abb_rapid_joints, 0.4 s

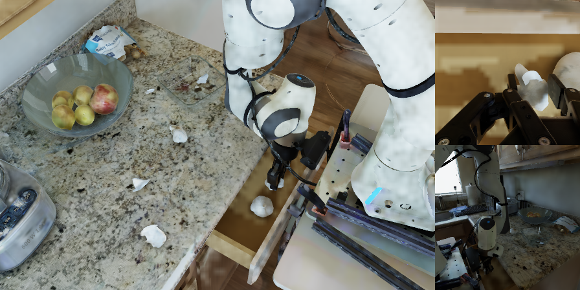R joints 8 45 -3 -145 121 161 -115, 243 -1 -119, -4 20 -98, 3 98 20, 39. Camera 83 660 946, 28 -52 -80, -88 -47 0
MoveAbsJ [8.2,44.5,-3.5,-145.4,120.7,160.6,-114.9], vmax, fine, tool0;
g_MoveTo 39.1;

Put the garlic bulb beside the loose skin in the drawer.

MoveAbsJ [10.0,48.2,-4.7,-143.3,124.8,158.6,-118.6], vmax, fine, tool0;
g_MoveTo 53.6;
